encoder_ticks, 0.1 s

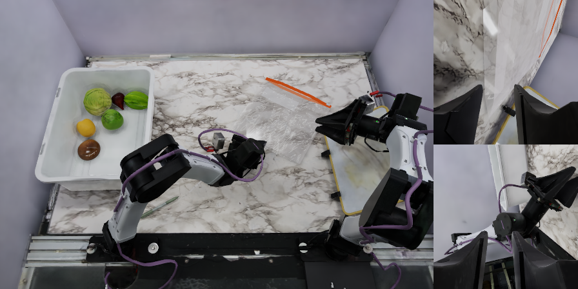R joints -26 78 55 -40 -74 28, 282 -257 241, 53 81 -24, -16 -19 -97, 30. L joints -59 118 60 19 -31 -113, 317 -107 48, 78 -31 -54, 50 -21 84, 38. Camera -195 16 970, 50 2 -87, 0 -100 -2
1750,2930,2671,1588,1206,2369,30,1372,3396,2732,2263,1699,764,38

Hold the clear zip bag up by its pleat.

1750,2930,2671,1589,1206,2372,30,1373,3400,2730,2271,1701,768,38
